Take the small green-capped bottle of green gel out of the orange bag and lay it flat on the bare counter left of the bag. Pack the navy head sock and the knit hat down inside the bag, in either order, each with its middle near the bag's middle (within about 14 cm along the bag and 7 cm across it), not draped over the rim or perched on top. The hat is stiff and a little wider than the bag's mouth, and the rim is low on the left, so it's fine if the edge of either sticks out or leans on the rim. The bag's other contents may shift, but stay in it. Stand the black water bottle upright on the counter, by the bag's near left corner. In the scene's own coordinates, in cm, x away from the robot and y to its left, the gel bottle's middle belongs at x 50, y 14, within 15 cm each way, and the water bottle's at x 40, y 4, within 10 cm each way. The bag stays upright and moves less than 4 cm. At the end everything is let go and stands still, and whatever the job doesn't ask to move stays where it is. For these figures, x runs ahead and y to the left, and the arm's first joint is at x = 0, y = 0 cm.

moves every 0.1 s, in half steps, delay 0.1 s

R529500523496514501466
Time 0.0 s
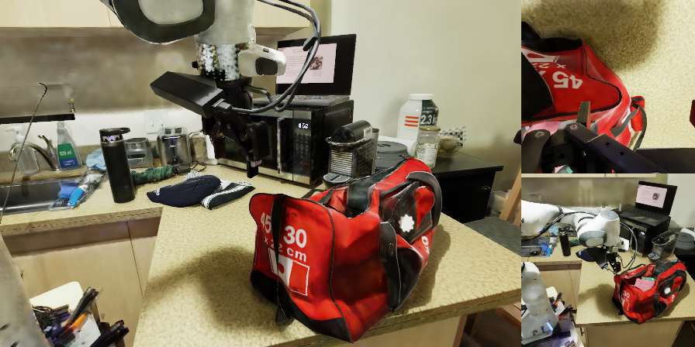C520 R486545372499597524430482569088e382459301

R560500544493526503466
R600498574487544504470
R630500599485554508479
R648504614482562509489
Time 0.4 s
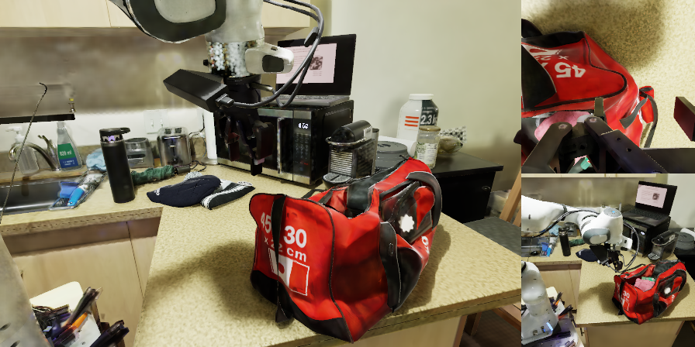C520 R492544376502598521440484579061e388457307

R659510620482564511500
R663524621480568511500
R662534618480568511500
R645548606482556511500
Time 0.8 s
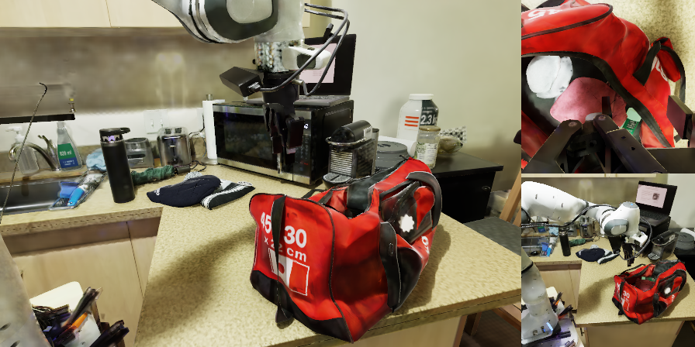C520 R512546392504599513469489594054e407455326

R631554593486544510500
R615564583489534508500
R603568577491528507500
R592576573493524507500
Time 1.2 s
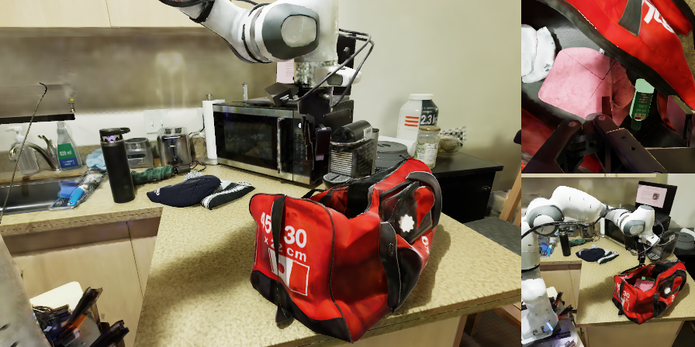C520 R530555405503600505491495599054e426462343

R586582570495524507500
R583588568495522507500
R581590567495522505500
R576582560495520505500
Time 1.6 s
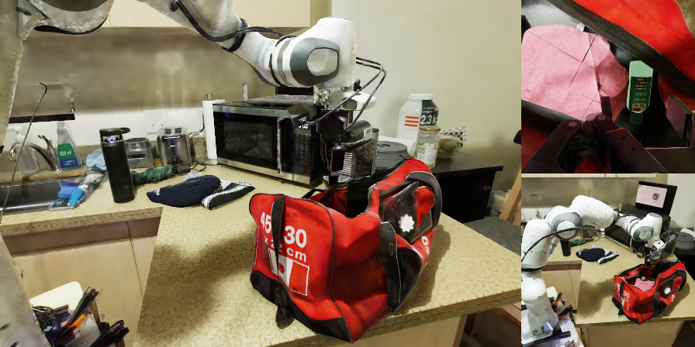C520 R542569414502600502501498600054e439472354

R570572555495518505500
R551544538497514506500
R535518524497510504500
R521498511500506502500
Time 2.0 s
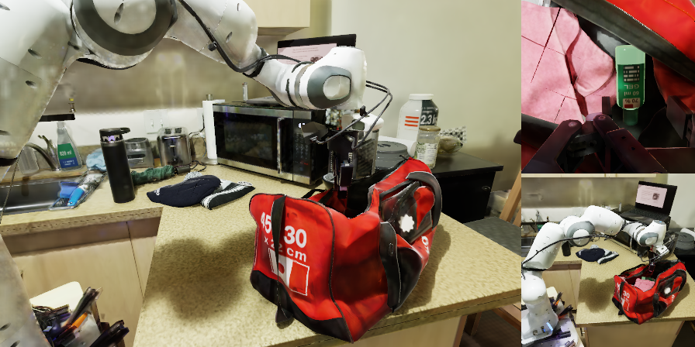C520 R550581420501600500508500600054e448484362

R511486506
R506484503
R502488500499504504500
R502494500
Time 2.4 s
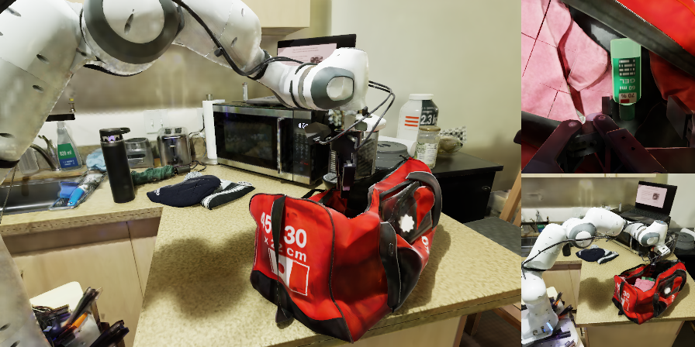C520 R551580421501600500509500600054e449486363

hold
R502504502
R502504500
hold
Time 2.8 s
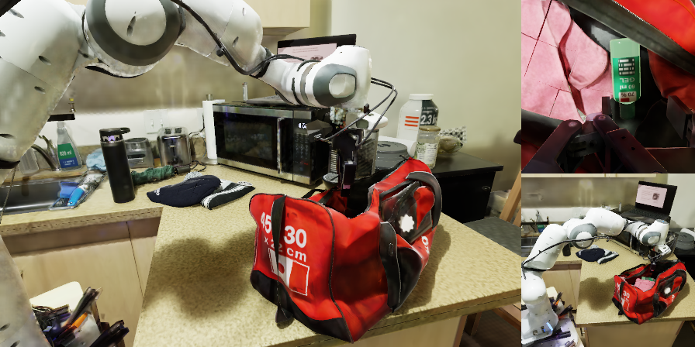C520 R552580421500600499510501600054e450487363

hold
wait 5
R498526500502496500500
R498554498502492500500
R500582498500488500500
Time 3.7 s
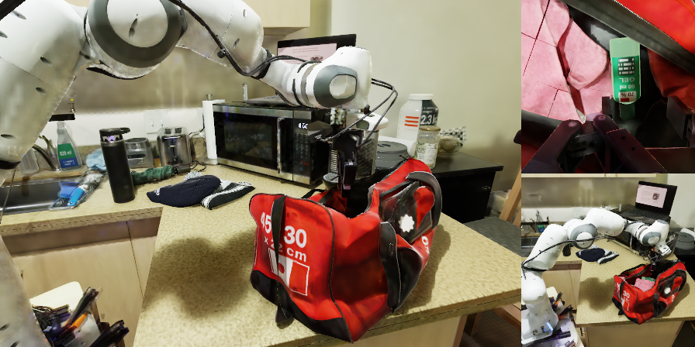C520 R552581421499600499510501600054e450488364

R504600499502484498500
R506602501503486496500
R506596503505488497500
R503576505505492497500
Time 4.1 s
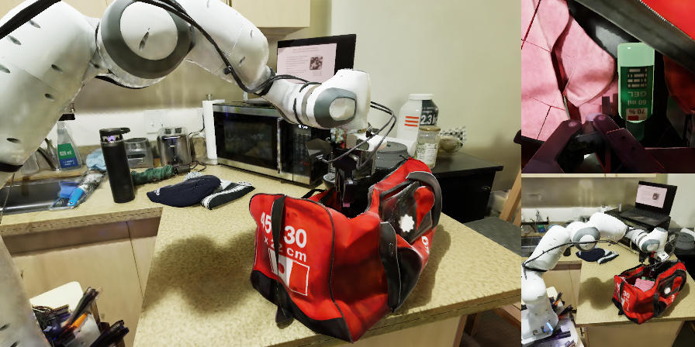C520 R551594420498600498506502600054e452492365

R503558507505494497500
R503546507505494497500
R503540507505494497500
R503530507505494497500
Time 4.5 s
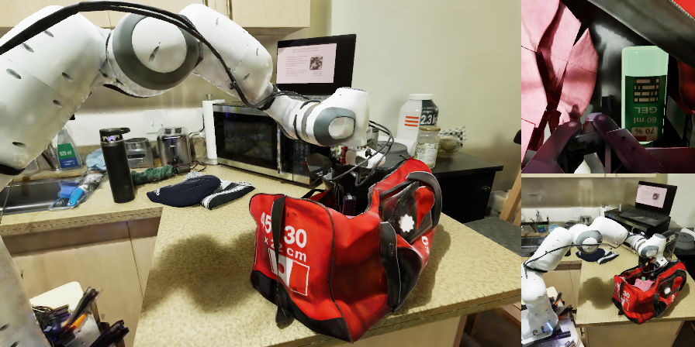C520 R552603420498600498505503600054e454495367

R503520505505494497500
R503514505505494497460
R503510505505494497460
R503510505505494497460
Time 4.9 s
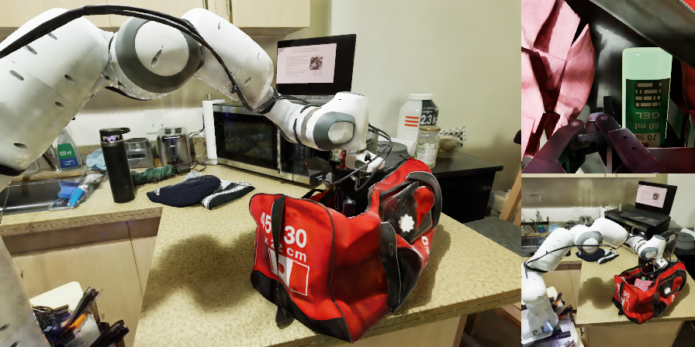C520 R552604420498600498505503600047e454496367

R503510505505494497460
R502510502505496497461
R498510502502498498461
R501500492502498500461
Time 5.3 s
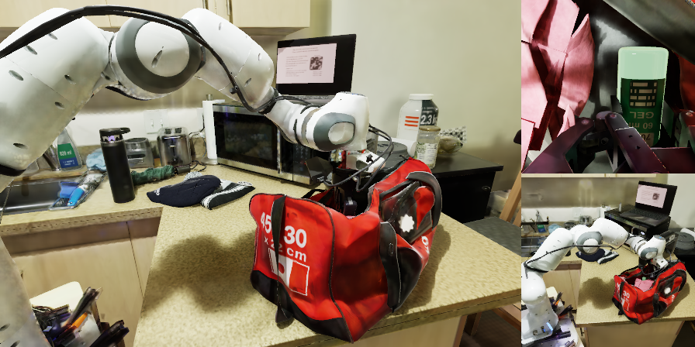C520 R553604421500600499503501600039e455496367

R504490484
R505464483
R505440483
R500412490
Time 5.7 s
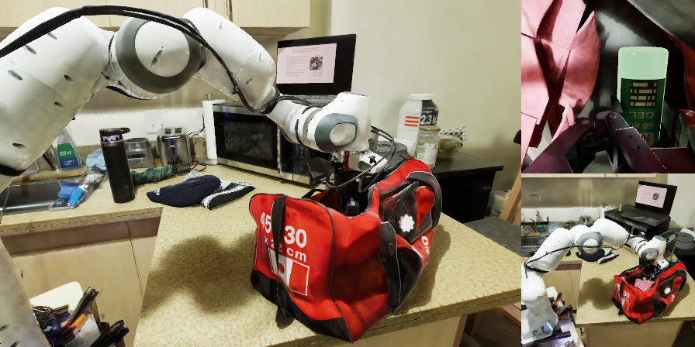C520 R554604420500600500503500600039e455496366

R493388495
R482366497
R478354499
R474358498
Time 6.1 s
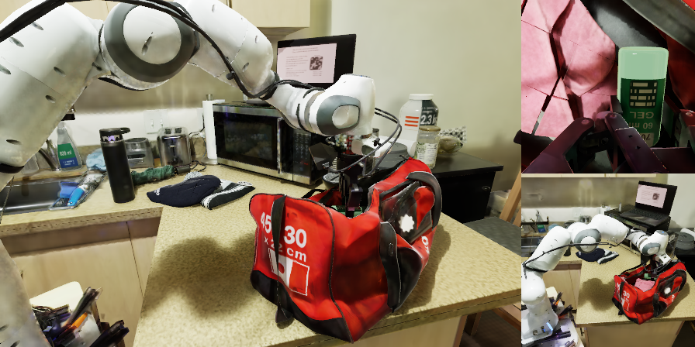C520 R555592420501600502503498600039e453491364

R474370498493500503490
R476410496492500501490
R481444493492502501490
R486470488490502500490
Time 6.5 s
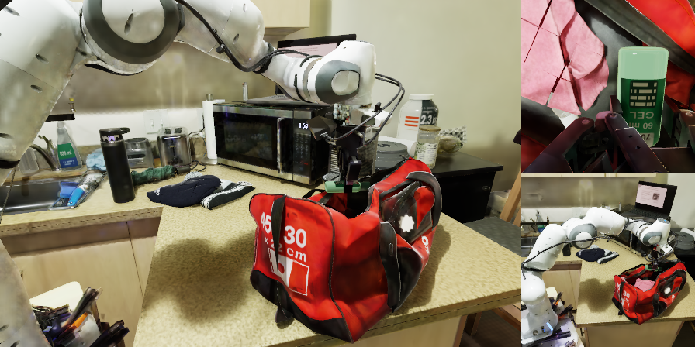C520 R553576422500600504501496600039e450486361

R488482484490502502490
R490484484490504502490
R490484484490504500490
R494482489492504499490
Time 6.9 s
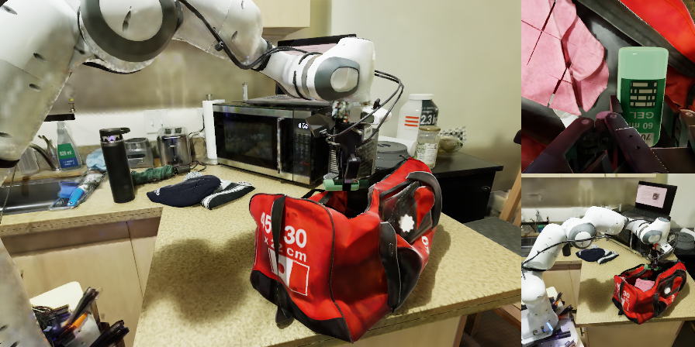C520 R552575422499600503501497600039e449485361

R497482493494502499490
R496486497
R500492498
hold
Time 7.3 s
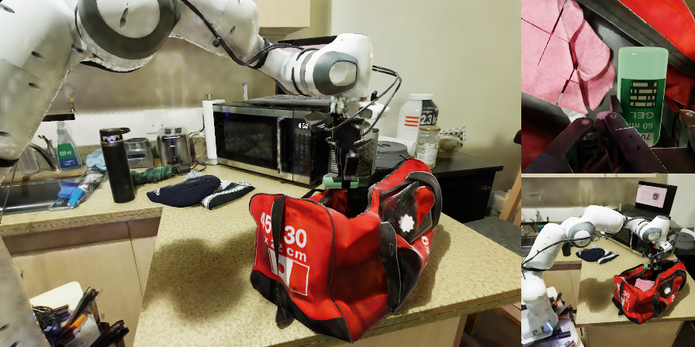C520 R551573421500600500502500600039e448485362

hold
R500504500
R500504500
R500504502
R500504502
R500504502
R500504502
R500504502
R500504502
R467500507500502500490
R433494512500504500490
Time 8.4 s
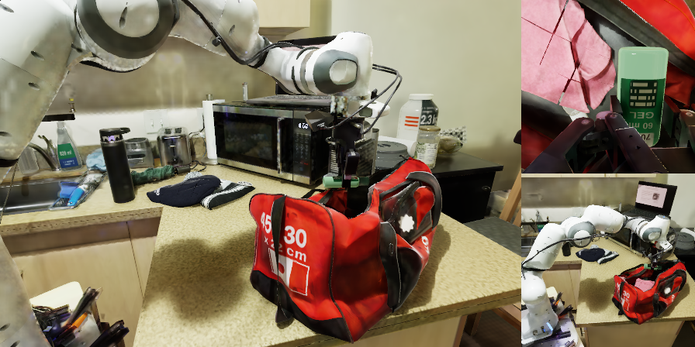C520 R551573420500600499503501600039e448484362

R388486517500508500490
R356474518502510498490
R336474515503510496490
R325480509505510497490
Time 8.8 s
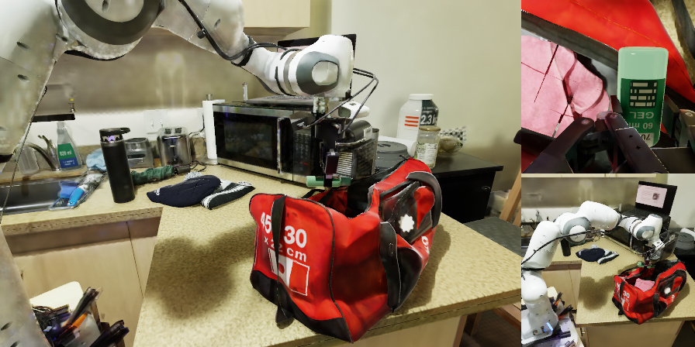C520 R538573425498600498506502600039e441478361

R323500505505510497490
R326518501505512497490
R332540500505512497490
R338552501505512495490
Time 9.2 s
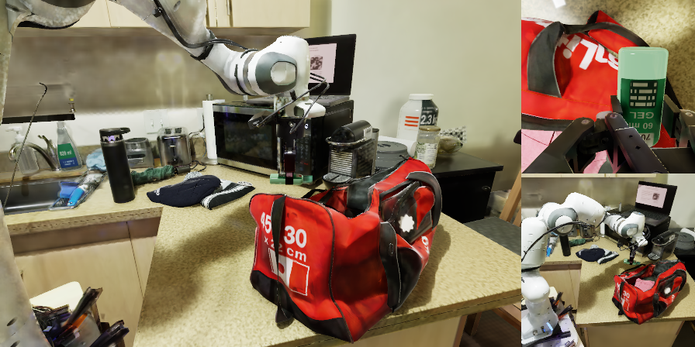C520 R513574429498600498511502599039e428468357

R344560502505510495490
R347562505505510495490
R360560504505510495490
R374558505505510495490
